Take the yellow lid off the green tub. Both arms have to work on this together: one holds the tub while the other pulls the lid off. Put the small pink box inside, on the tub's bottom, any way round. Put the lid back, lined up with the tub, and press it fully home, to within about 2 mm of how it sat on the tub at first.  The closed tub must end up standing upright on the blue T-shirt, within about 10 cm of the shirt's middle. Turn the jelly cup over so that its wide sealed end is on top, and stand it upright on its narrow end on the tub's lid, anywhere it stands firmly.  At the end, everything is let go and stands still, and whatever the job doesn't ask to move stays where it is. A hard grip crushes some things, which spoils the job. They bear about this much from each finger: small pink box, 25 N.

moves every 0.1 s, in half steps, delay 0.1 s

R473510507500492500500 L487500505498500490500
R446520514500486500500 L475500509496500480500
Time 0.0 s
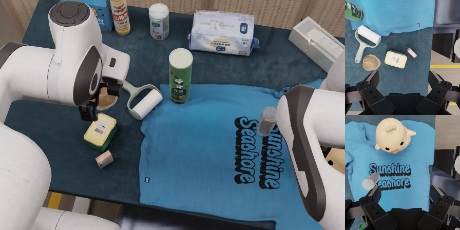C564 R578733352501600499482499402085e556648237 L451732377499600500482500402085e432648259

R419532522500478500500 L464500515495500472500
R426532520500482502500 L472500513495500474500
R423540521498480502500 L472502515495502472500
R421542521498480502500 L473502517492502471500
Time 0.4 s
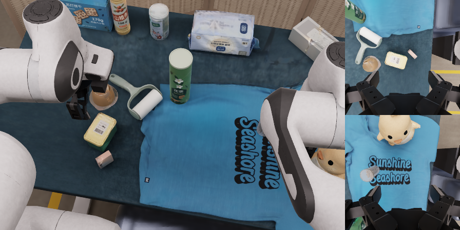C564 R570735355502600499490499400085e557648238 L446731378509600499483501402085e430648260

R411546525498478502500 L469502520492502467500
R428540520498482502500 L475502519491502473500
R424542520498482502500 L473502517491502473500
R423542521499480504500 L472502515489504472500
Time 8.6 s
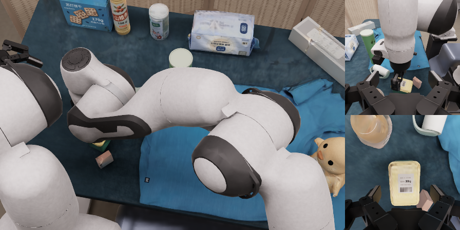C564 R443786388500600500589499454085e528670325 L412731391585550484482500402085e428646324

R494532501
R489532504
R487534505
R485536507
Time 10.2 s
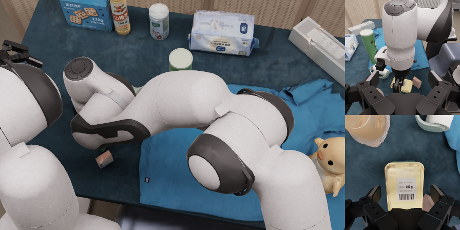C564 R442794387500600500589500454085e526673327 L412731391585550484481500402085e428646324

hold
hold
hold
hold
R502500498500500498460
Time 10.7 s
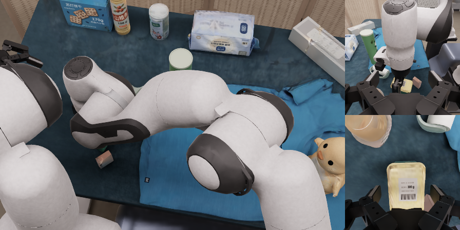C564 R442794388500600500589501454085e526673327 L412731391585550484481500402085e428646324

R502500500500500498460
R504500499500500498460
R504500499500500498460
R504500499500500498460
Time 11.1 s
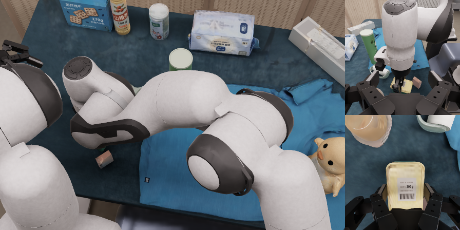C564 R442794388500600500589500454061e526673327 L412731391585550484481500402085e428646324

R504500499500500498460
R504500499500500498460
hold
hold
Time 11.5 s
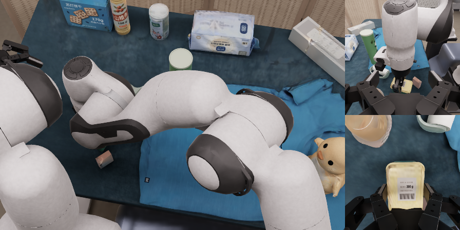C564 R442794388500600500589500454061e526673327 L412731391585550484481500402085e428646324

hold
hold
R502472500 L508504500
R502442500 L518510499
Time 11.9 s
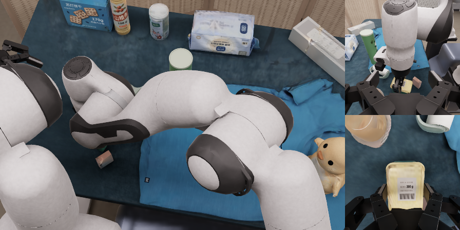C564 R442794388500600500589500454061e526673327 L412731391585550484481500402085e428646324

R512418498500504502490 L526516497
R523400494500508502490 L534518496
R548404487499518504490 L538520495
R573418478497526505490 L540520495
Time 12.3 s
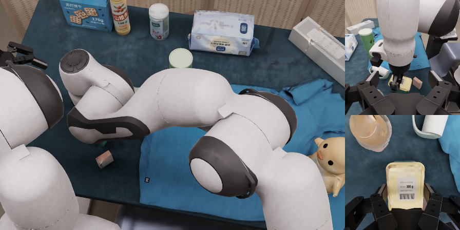C564 R443786389502600502588499452061e528670325 L415734391585550483481500402085e428646323

R580442473497526505490 L534514496
R593460466497528505490 L540518495
R599472463497532505490 L548522495
R603476462497534507490 L556526495
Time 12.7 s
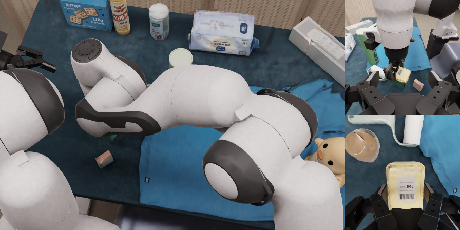C564 R455778389503600500580498439061e534662319 L421737391585551483481500402085e429645321

R580480469499528506490 L548520495
R582482470501528508490 L558526495
R586482471503532507490 L566532496
R596484472503536507490 L579538497
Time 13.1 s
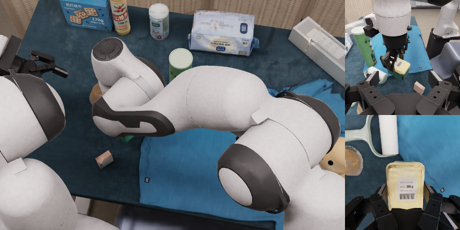C564 R467777387503600499570497429061e539656315 L428742389584551482479499402085e429644318

R581486475503528507490 L569528499501494496500
R585486474503530507490 L573530498501494496500
R587488473503532507490 L575532500501494496500
R594490472503536507490 L583538499501492496500
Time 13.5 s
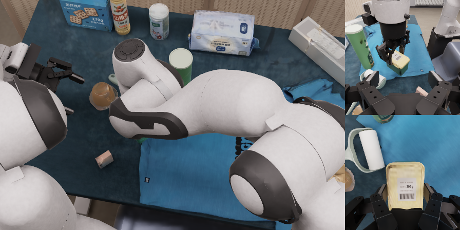C564 R478776386504600498560496420061e543652310 L437747388584552481479499402085e430643316

R579490475505528507490 L569530501501494496500
R583490476505530507490 L573532498501494496500
R585490476505532507490 L575534500501494496500
R595492474505536507490 L584540500501494496500
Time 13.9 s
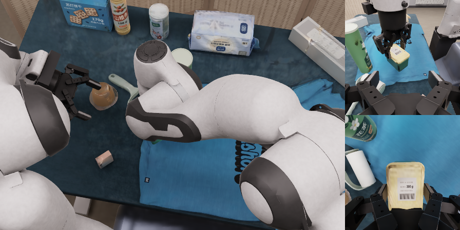C564 R489776384503600498548496413061e546649306 L447753387584552482479499402085e431643315

R579492477505528507490 L569532501501494496500
R583492476505530507490 L571536499501494496500
R585494476505532507490 L571540501501494496500
R593496474505536507490 L579544499501494496500
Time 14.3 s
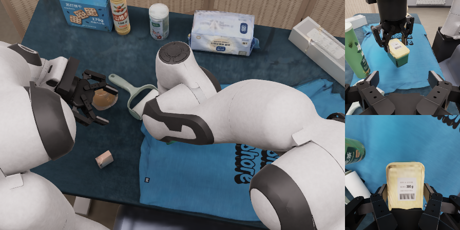C564 R501776383503600497535497406061e550646301 L458759386584551482480499402085e433643316

R577496477507530507490 L565538500
R579502477507530505490 L567544501
R579508477507532505490 L570550503
R587514475507536505490 L576558504
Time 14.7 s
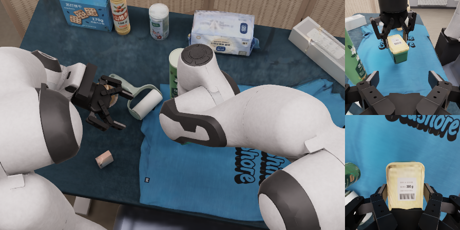C564 R513776382503600497521497402061e552645297 L468763385584551483481498402085e435643317

R571512478505530507490 L562552503
R573520478505530507490 L564556502
R574528480507532505490 L568558503
R579536479507536505490 L576562504
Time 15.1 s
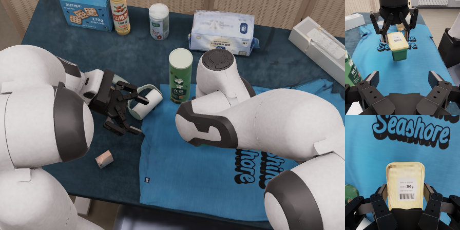C564 R524779380502600497507497400061e555644296 L479769384585550483481498402085e439644320

R563530480507528505490 L562554503
R558532483507526505490 L564558502
R550534486507524505490 L566560504
R548540487507524503490 L574564504
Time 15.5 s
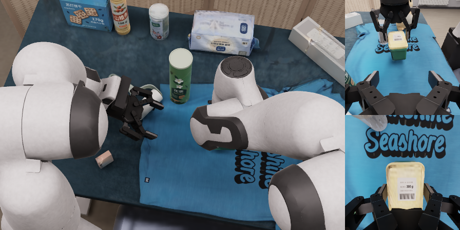C564 R533784379502600497494498400061e556644296 L489774383585550483481498402085e444646324

R539536489505520503490 L562556505
R531540490505514503490 L566560504
R523540494505510503490 L569562507
R519542494507510503490 L578566512
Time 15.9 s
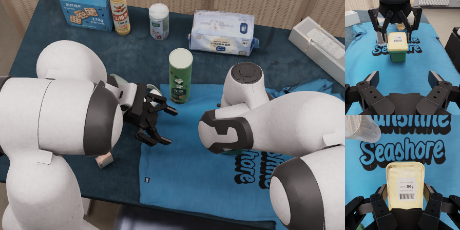C564 R539788377501600497485498401061e557645298 L499780381585550483481498402085e450648327

R515536495507508503490 L563560512
R511526496507506503490 L567562512
R509516496506504501490 L572564513
R508508499506502501490 L576566514
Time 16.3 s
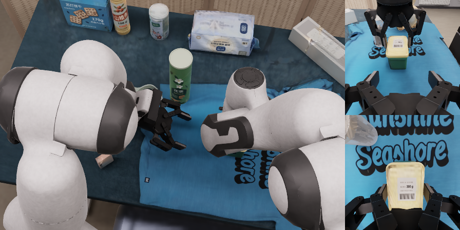C564 R540792377501600497482498402061e557646301 L509786379585550483481498402085e455651331

R508504499506502501490 L583568511
R508504499507502503490 L587570508
R507504497 L569560509
R505504495 L565556510
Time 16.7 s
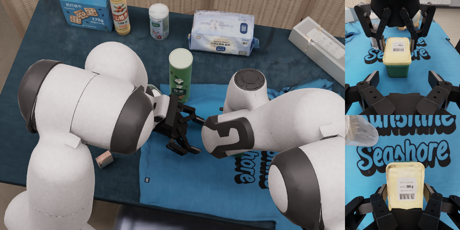C564 R540793378501600499482499402061e557646302 L520792378585550483481498402085e462654334

R503502493 L557550512
R500502492 L554546514
R500500492 L541540515
R500500492 L537538513
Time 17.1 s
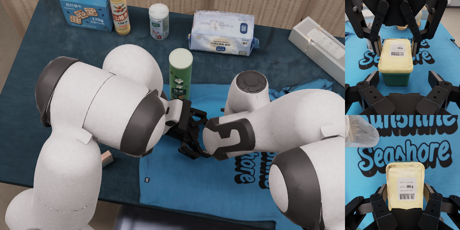C564 R541793378500600501481501402061e558646302 L528796377585550482481498402085e466657336

R501500494 L533536512
R499500494 L534536510
R497500494 L536536507
R497500494 L536534505
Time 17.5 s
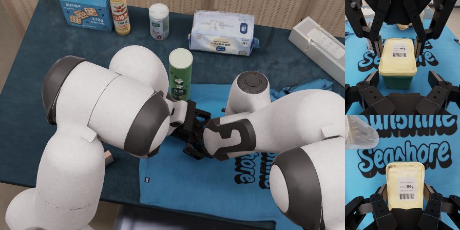C564 R541793378500600501481501402061e558646301 L531797377585550483481498402085e468658337

R497500494 L534532508
R497500496 L532532508
R497500496 L530530511
L523528512
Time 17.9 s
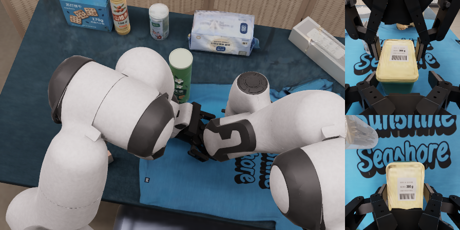C564 R541793377500600501481501402061e558646301 L534799376585550482481498402085e470660338

L515528515
L511526516
L509524517
L509524517
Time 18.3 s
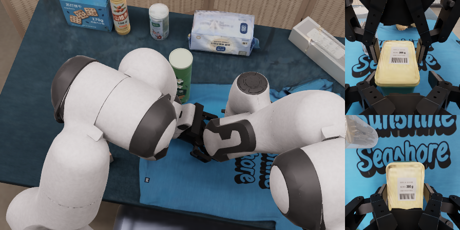C564 R541793377500600501482501402061e558646301 L536799376585550482480498402085e471660338

L507524515
L507522513
L504518509
L503510506
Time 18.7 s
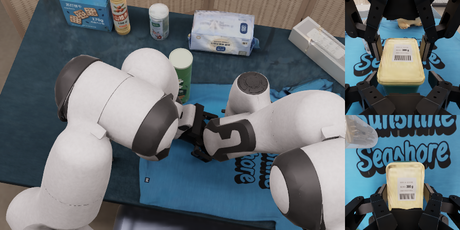C564 R541793377500600501481501402061e558646301 L537802377585550484482499402085e472662339

L501502504
L500496502
L498492502
L498492500
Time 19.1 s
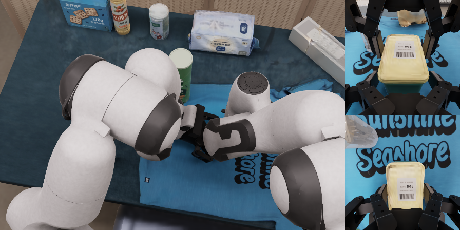C564 R541793377500600501481501402061e558646301 L537803378585550484482500402085e473663340

L498492498
L498494498
L497494496
L499494496
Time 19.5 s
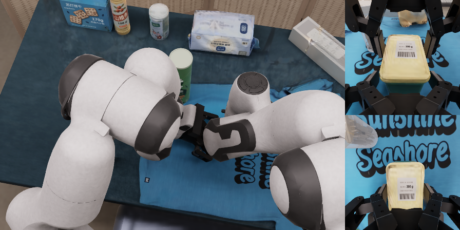C564 R541793377500600501481501402061e558646301 L537803378585550484482500402085e473663340

L499494496
L499494496
L497494496
L497496496
L497496496
L497498496
hold
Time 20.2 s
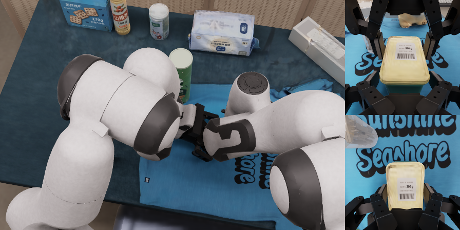C564 R541793377500600501481501402061e558646301 L537802378585550484482500402085e473663340

hold
hold
hold
hold
L500500500500500502460
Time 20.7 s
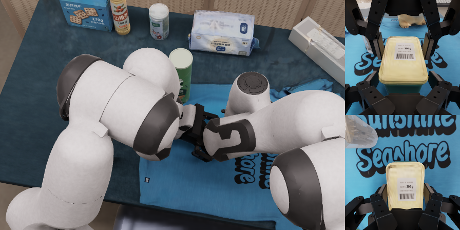C564 R541793377500600501481501402061e558646301 L537802378585550484482500402085e472663340

L500500500500500500460
L500500500500502502460
L500502500500500502460
L498502500500500502460
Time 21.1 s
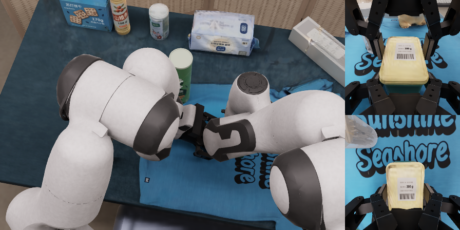C564 R541793377500600500481500402061e558646301 L537802378585550484482500402060e472662340

L500502500500502500460
L500502500500500500460
L500502500500500500460
L500502500500500500460
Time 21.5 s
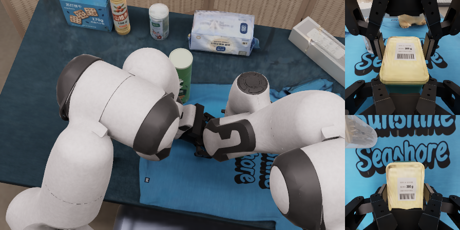C564 R541793377500600500482500402061e558646301 L537802378585550484482500402053e472662340

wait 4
R500494502
R500488502
R500474502
R500462502
R500460502
R499454506 L499502504
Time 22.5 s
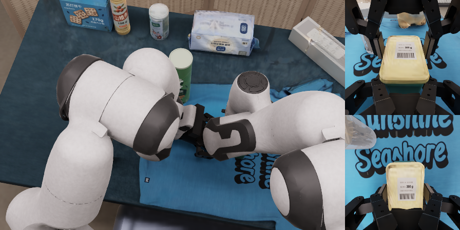C564 R541792376500600499481499402061e558645300 L537802377585550484482500402053e472662340

R497454507 L497502505
R498458509 L499502504
R498462511 L499502504
R500464510 L499502504
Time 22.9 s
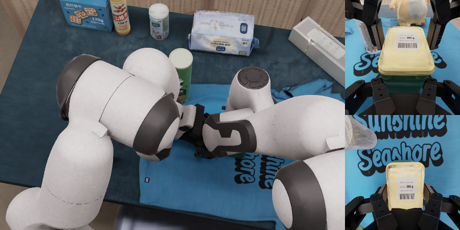C564 R541787376500600499480499402061e558644295 L537802377585550484482500402053e472662340

R500466510
R500466510
R500470510
R500476510
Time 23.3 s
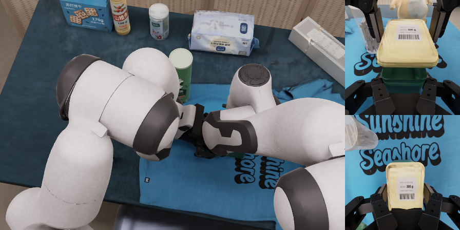C564 R541785376500600499480499402061e558643293 L537802377585550484482500402053e472662340

R500480510
R500484510
R500486510
R500488510
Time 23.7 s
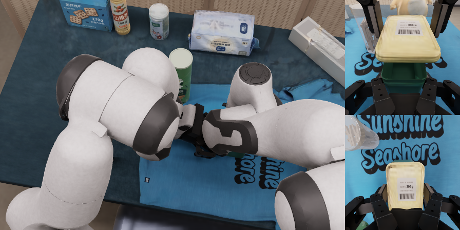C564 R541783376500600499480499402061e558643292 L537802378585550484482500402053e472662340

R501492508
R501496506
R503500504
hold
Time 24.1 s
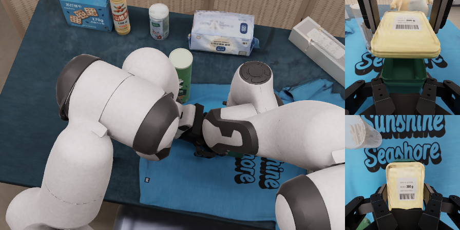C564 R541782377500600500482500402061e558642291 L537802378585550484482500402053e472662340

hold
hold
hold
hold
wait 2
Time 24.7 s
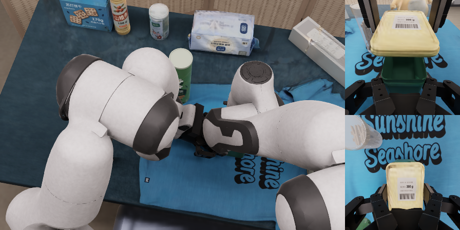C564 R541782377500600500481500402061e558642290 L537802378585550484482500402053e472662340

hold
hold
L502502498500500500522
L502502498500500500522
L502502498500500500522
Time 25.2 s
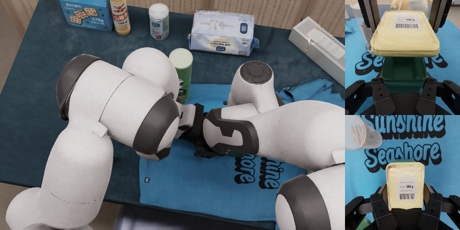C564 R541782377500600500481500402061e558642291 L537802378585550484482500402056e472663340

L502500498500502500516
L502494500500502500508
L502490500
L500490500
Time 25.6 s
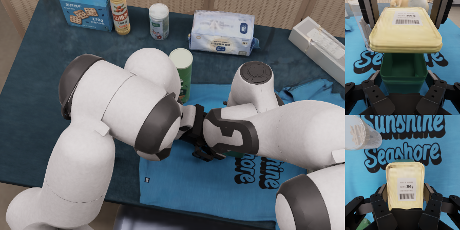C564 R541782377500600500481500402061e558642291 L537803378585550484482499402075e473663341

L500490498
L497492496
R499498504 L497492496
R499498504 L497492496
L497492496
R508472500 L458470502
R518444497 L420450507498498502500
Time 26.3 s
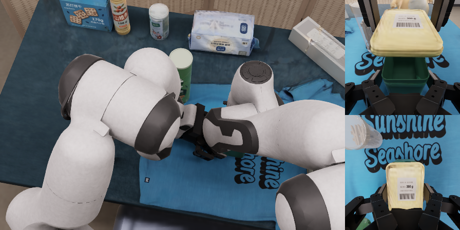C564 R541782377500600501481500402061e558642290 L537802378585550484481500402075e471662340

R528422489 L392434508498494509500
R536406477 L379422507494488513500
R541406460 L387422495492482522469
R545416445 L397428485491478530469
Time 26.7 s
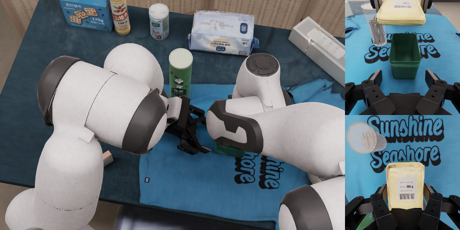C564 R544773378500600501481501402061e559641283 L521795381582556486484498401072e464655334

R534440445 L431446478493482526472
R539456427 L434454474491482530481
R542464413 L427460471490480534490
R550466401 L413470472489476541500
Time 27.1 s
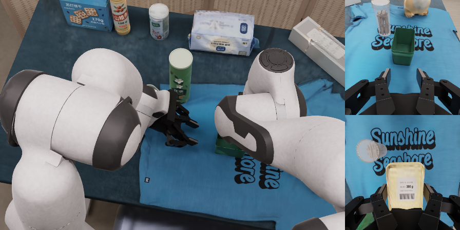C564 R549766374500600501482501402061e559640273 L511789380575566490492494400045e456648325

R555464394 L405472471490474543500
R556460390 L401478470490472545500
R554460388 L398484468490472545500
R538468411 L428490473491478530500
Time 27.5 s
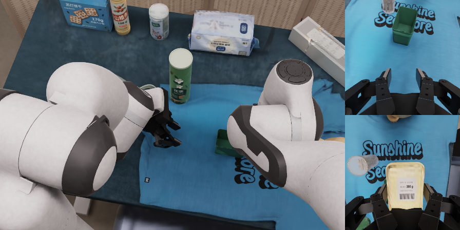C564 R556762363500600500481500402061e560641260 L497786378558581494505489401044e448643314

R538470411 L428494473491478530500
R540472409 L420498474492478534500
R548472401 L404500475492474542500
R554470396 L397498475492472544500
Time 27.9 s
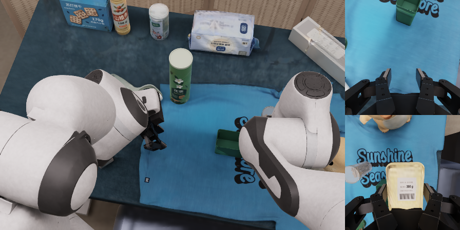C564 R561757353499600500481500402061e560645245 L486786375543590496517487402044e442641307

R557468394 L397496473492470544500
R555470394 L397496471492470544500
R539480417 L395500471492470544500
R523490441 L395504471492470544500
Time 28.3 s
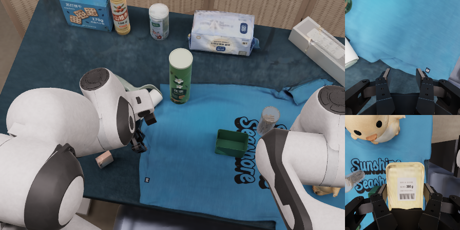C564 R569752342499600499481499402061e558652230 L471786373521598496532489406044e438640300

R511500461 L403512470490472543500
R505506471 L413514470489474539500
R506510477 L428516473490478532500
R506510477 L451512479492484522500
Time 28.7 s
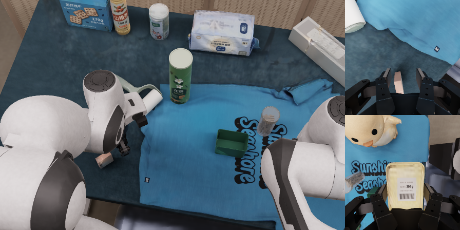C564 R571751338499600501481501402061e557657222 L456787370499600494546495412044e439640296

R503508481 L460512481492488520500
R500504488 L464512482491488518500
R497500494 L464514482491490518500
R498498498 L466514484493490516500
